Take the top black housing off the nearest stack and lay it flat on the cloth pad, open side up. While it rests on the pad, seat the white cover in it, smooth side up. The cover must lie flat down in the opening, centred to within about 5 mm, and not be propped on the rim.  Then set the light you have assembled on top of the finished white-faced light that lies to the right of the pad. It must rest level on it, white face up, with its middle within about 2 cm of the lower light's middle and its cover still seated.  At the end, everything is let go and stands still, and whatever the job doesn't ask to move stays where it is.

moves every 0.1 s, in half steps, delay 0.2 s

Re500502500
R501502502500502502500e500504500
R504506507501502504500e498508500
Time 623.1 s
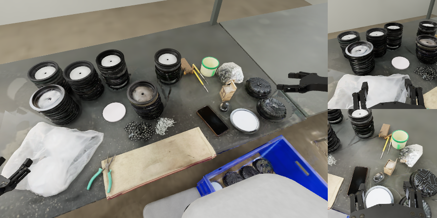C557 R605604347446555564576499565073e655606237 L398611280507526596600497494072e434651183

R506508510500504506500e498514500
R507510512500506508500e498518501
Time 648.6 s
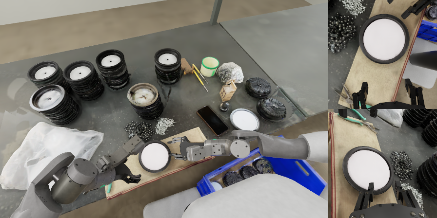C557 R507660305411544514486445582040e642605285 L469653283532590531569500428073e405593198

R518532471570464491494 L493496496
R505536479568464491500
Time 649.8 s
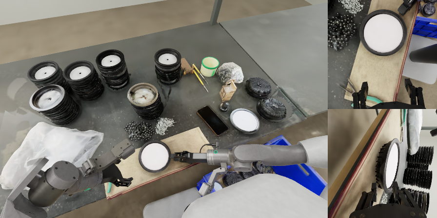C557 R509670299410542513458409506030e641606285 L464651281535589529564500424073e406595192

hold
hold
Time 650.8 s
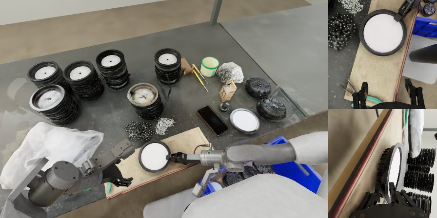C557 R504673299410542513459409506016e637610290 L464651281535589529564500424073e406595192

R501484502500500498487
R501464502499500498487
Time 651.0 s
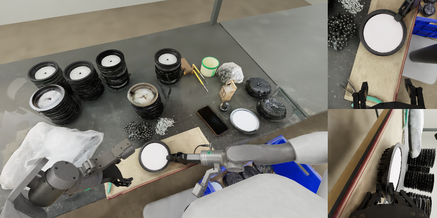C557 R504673299410542512459409505014e637610290 L464651281535589529564500424073e406595192

R501446504
R499438506
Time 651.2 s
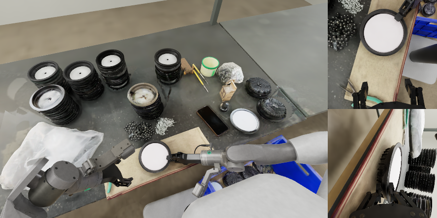C557 R504671298411543512457410506014e637609290 L464651281535589529564500424073e406595192

R499460506
R499482504
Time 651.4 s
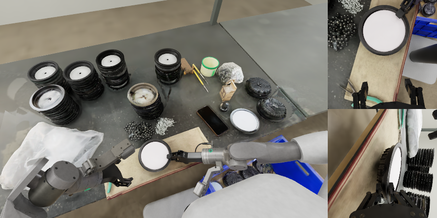C557 R505666298411544512457410507014e638607289 L464651281535589529564500424073e406595192

R500496502
R500496502
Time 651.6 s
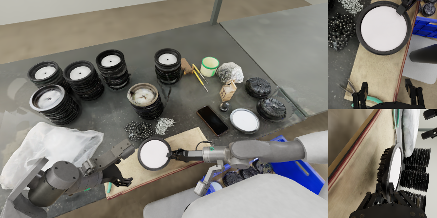C557 R504663299411543512457410506014e639606288 L464651281535589529564500424073e406595192

R499496504
R500496502
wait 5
R518498509
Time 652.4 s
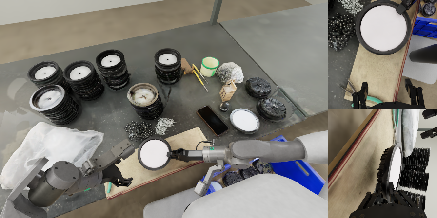C557 R504663299410543512458410506014e640606288 L464651281535589529564500424073e406595192

R535494517500502500490
R559492534
R577488538502504500490
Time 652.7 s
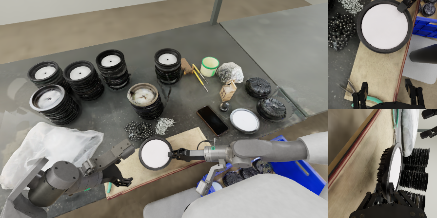C557 R507662300410543512458410506014e641604286 L464651281535589529564500424073e406595192

R596490551502508500490
R604490553500508500490
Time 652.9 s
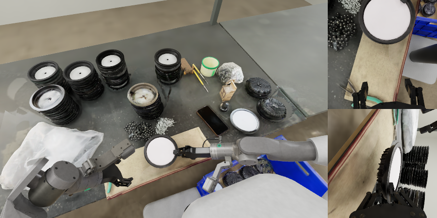C557 R513661302410542512458409506014e645601280 L464651281535589529564500424073e406595192

R610492555500510498490
R613492552502510499490
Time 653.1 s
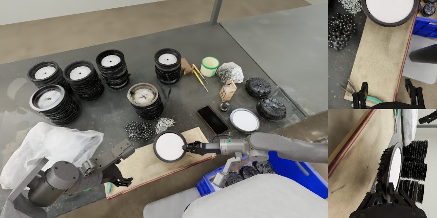C557 R523660306410542513459409507014e650597272 L464651281535589529564500424073e406595192

R614494548502512499490
R614496546500516498490
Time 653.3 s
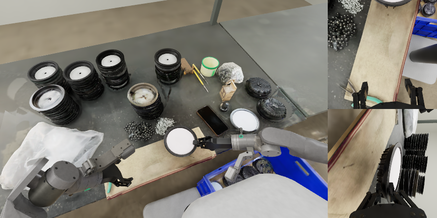C557 R534659311411542516459409508014e653594263 L464651281535589529564500424073e406595192

R615498542500516500490
R616502540500516498490
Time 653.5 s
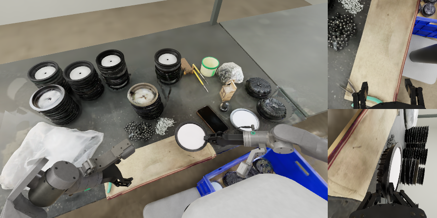C557 R545658316411542520459409509014e655591255 L464651281535589529564500424073e406595192

R618504539500518498490
R617500536500516500490
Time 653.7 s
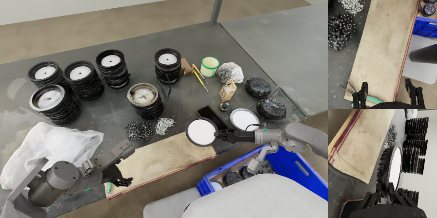C557 R554657318412541523460409511014e656589250 L464651281535589529564500424073e406595192

R619504537499516498490
R619504537499518498490
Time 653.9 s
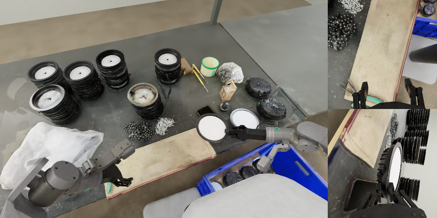C557 R568657323414541529461409513014e656586244 L464651281535589529564500424073e406595192

R617504536500518498490
R617508536500518498490
